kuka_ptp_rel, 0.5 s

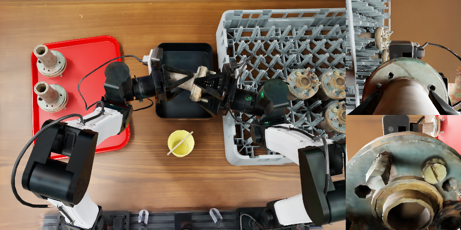R joints 8 95 33 61 -64 89, 327 -44 212, 28 96 -2, -4 -1 -100, 94. L joints -15 106 47 56 62 -88, 359 -18 210, 18 -98 -2, 3 -2 100, 46. Camera 42 30 909, 30 -1 -95, -3 -100 0

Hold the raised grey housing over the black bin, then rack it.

R: PTP_REL {A1 -1.81, A2 0.18, A3 0.08, A4 0.22, A5 -0.52, A6 0.13}
R: GRIP(95.0)
L: PTP_REL {A1 -1.56, A2 0.16, A3 -0.04, A4 0.20, A5 0.35, A6 0.13}
L: GRIP(0.0)
